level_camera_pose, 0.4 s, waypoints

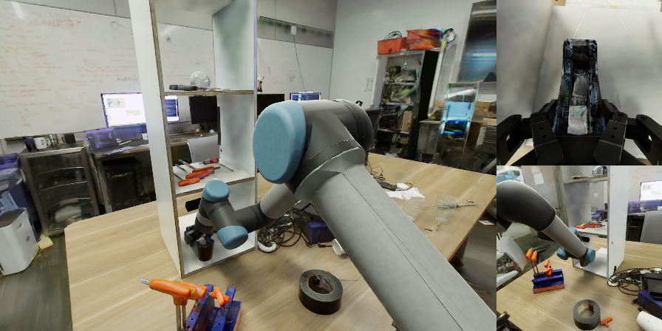R -185 525 770, -31 86 41, 80 0 60, 52. Camera 613, 0 30 96, 100 1 0
R454631443469586541580500560052

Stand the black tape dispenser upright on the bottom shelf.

R454633443469586541580500560011
